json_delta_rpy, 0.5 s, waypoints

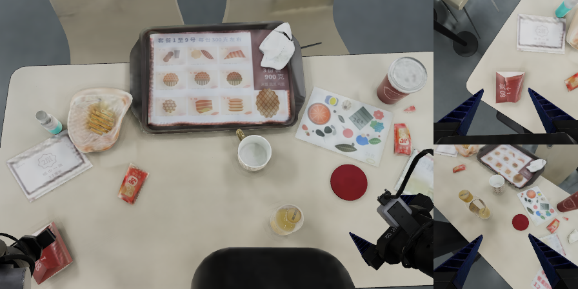R 224 -286 196, 45 42 -79, 70 -72 1, 103. L 164 445 101, 28 22 -93, 60 -80 0, 103. Camera 138 24 1134, 25 0 -97, -1 -100 0

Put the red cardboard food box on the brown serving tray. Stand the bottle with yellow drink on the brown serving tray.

{"right": {"position": {"x": -35.3, "y": 95.5, "z": -60.2}, "rotation": {"roll": 2.1, "pitch": -1.0, "yaw": 5.2}, "grip": 0.96}, "left": {"position": {"x": -10.8, "y": -21.1, "z": -23.2}, "rotation": {"roll": 1.7, "pitch": -1.5, "yaw": -3.5}}}
